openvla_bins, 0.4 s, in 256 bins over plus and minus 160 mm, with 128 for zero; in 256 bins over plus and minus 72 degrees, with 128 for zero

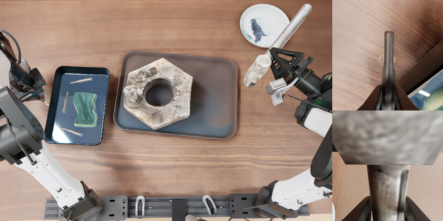R 296 -157 778, -71 -67 20, 1 -29 -96, 31. L -407 -47 902, 6 37 93, 82 -55 16, 12. Camera 913, 1 -30 -95

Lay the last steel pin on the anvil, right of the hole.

128 128 128 128 128 128 0 151 117 115 126 137 155 0
